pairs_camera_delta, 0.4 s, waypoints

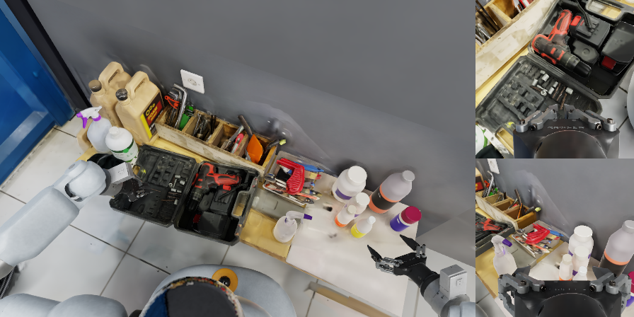R 414 233 919, -25 -37 89, 95 -25 16, 102. L -305 110 1125, 33 19 92, 33 89 -31, 12. Camera 1209, 1 -48 -88

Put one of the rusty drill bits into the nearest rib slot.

L: position x=-3 y=-14 z=+2 rotation rx=-11.1 ry=-8.5 rz=+19.1 grip=-1
